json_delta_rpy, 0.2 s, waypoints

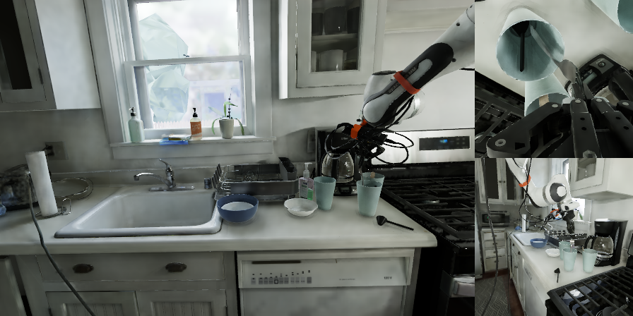R 605 -210 207, 29 -22 -93, 94 25 23, 4. Camera 45 663 452, 85 -47 -22, -49 -87 -4

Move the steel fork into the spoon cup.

{"arm": {"position": {"x": 2.5, "y": -3.4, "z": -11.8}, "rotation": {"roll": -1.1, "pitch": 0.0, "yaw": -1.0}, "grip": 0.00}}
